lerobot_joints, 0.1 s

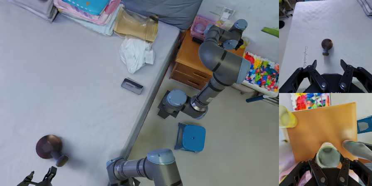R joints -178 -110 -105 -55 90 92, -113 -915 78, 0 0 -100, 0 100 0, 79. L joints -44 -53 -111 -86 71 42, 371 408 413, 46 0 -89, 1 -100 0, 88. Camera 71 23 1341, 14 -22 -97, -86 -52 0
{"right_j1.pos": -178.0, "right_j2.pos": -110.3, "right_j3.pos": -104.7, "right_j4.pos": -54.9, "right_j5.pos": 90.0, "right_j6.pos": 91.9, "right_grip.pos": 90, "left_j1.pos": -43.8, "left_j2.pos": -53.4, "left_j3.pos": -111.1, "left_j4.pos": -85.8, "left_j5.pos": 70.7, "left_j6.pos": 41.9, "left_grip.pos": 100}

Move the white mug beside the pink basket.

{"right_j1.pos": -178.0, "right_j2.pos": -110.6, "right_j3.pos": -105.0, "right_j4.pos": -54.3, "right_j5.pos": 90.0, "right_j6.pos": 91.9, "right_grip.pos": 44, "left_j1.pos": -43.8, "left_j2.pos": -53.4, "left_j3.pos": -111.1, "left_j4.pos": -85.8, "left_j5.pos": 70.7, "left_j6.pos": 41.9, "left_grip.pos": 100}
